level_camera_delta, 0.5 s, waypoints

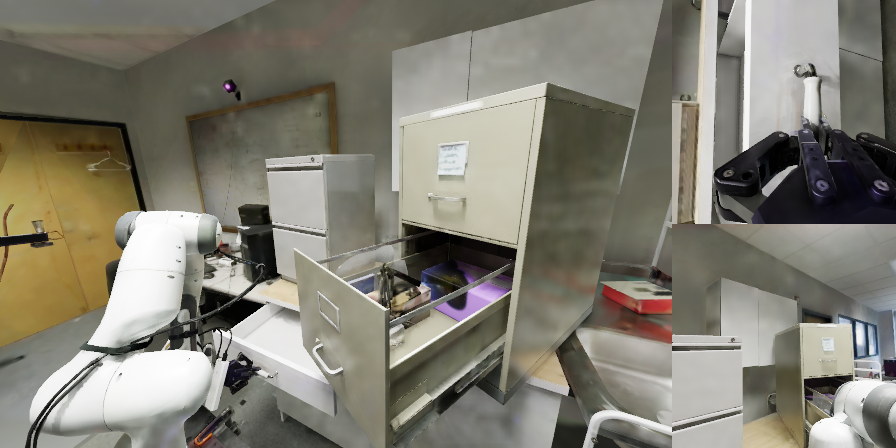R -322 725 745, 76 43 49, -24 88 -41, 12. Camera 638, -1 24 97, 100 5 0

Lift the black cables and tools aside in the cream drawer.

R499490499501500498533
